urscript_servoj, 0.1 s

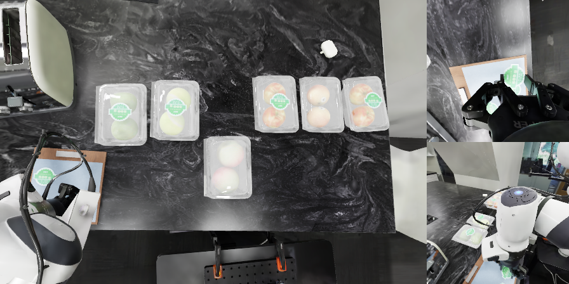R joints 31 24 20 -114 -9 135 -18, 379 467 58, -4 -1 -100, -95 30 3, 48. Camera 461 173 700, 12 -11 -99, -6 -99 11
servoj([0.5446, 0.4139, 0.3510, -1.9902, -0.1557, 2.3516, -0.3149])
rq_move(115)

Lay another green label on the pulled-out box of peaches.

servoj([0.5461, 0.2972, 0.3214, -2.0273, -0.1187, 2.3014, -0.0971])
rq_move(230)
